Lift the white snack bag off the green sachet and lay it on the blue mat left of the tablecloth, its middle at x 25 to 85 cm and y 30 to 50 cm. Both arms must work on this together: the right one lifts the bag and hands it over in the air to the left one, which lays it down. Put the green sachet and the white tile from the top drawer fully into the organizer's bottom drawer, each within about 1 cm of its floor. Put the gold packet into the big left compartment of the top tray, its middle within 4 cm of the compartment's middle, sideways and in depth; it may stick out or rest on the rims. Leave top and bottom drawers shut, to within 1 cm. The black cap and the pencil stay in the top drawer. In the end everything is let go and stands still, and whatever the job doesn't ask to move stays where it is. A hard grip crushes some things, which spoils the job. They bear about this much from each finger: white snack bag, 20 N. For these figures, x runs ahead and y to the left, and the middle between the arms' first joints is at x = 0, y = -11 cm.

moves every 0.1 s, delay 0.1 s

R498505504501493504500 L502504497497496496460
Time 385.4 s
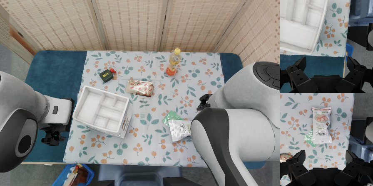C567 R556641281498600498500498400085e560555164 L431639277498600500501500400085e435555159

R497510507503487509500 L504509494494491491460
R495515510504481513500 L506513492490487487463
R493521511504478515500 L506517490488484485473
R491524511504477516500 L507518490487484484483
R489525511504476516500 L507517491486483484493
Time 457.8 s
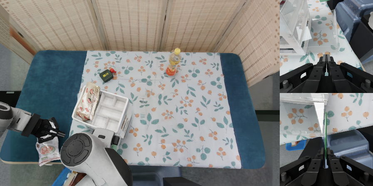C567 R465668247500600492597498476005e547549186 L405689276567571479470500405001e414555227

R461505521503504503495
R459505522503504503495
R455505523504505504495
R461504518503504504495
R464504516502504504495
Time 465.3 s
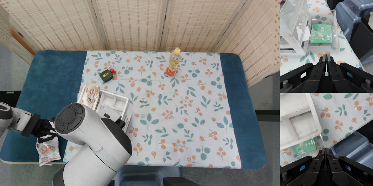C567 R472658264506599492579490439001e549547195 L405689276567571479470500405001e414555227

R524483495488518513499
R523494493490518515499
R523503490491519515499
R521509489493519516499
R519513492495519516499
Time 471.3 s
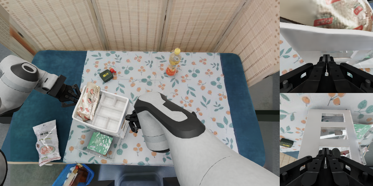C567 R484675294433570523470502405001e550547209 L430677312568570476468499405001e420560238

R484506469 L492501463
R484505464 L491502459
R488503471 L493502467
R492501480 L496502476502502502499
R507500485 L487502490502503502499
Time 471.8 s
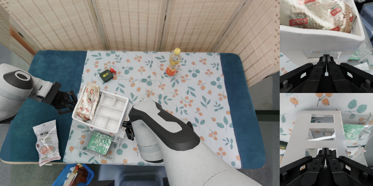C567 R481677286434571523468500405001e550547206 L427677304569569478471498404001e420557233

R522500487 L477502501502503502499
R526500484500495501499 L471503501502503502499
R526499481500491501499 L467503499502503502499
R512498470499486502499 L469504483501504501499
R499498460499484503499 L473505468500504501499
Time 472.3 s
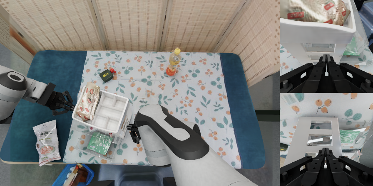C567 R488677282434572520474502404001e553547201 L420676303568570480472500404001e419556231

R492498459498485503499 L479505464500504501499
R484498461498485502499 L489504459500504501499
R478498464498483501499 L498502456501503501499
R470498476498487501499 L512500461501503501499
R466499487498491501499 L522499468502503501499
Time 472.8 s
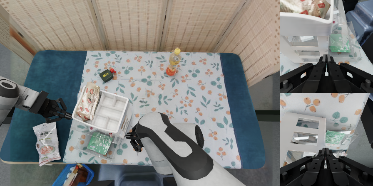C567 R484677273430571509489502401001e555547197 L416677294569569479472499404001e418555229

R470499495498495501499 L520500476502503502499
R475501499497497501499 L517502484503503503499
R481504495497498501499 L509503484503502504499
R485506489496498500499 L502504482503501504499
R484506479496495500499 L495505475503501503499
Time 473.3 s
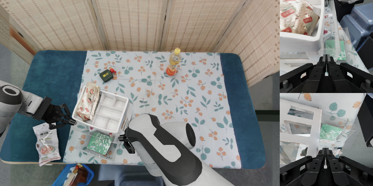C567 R477675270429571505495503400001e554547198 L422676288569568477470499405001e420553223

R483505471497493500499 L492505467502501503499
R481504463497490500499 L487505457502502502499
R480503456497488500499 L485505449502502503499
R479501452497485501499 L484505445502503503499
R480499450497483501499 L484504444502503503499
